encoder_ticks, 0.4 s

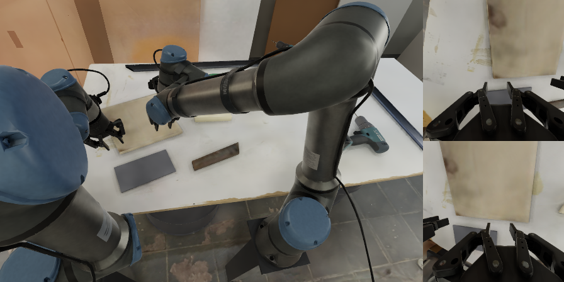R joints -46 -110 -108 -47 101 26, 471 32 78, -7 19 -98, 30 -93 -20, 50. L joints -76 -87 -134 -47 78 -7, 410 212 73, 7 -19 -98, 33 -92 20, 50. Camera -116 7 748, 58 -18 -79, -18 -98 9
1521,800,817,1512,3196,2339,50,1178,1056,518,1513,2939,1972,50

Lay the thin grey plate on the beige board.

1620,884,662,1591,3165,2446,50,1178,1180,388,1512,2962,1995,50
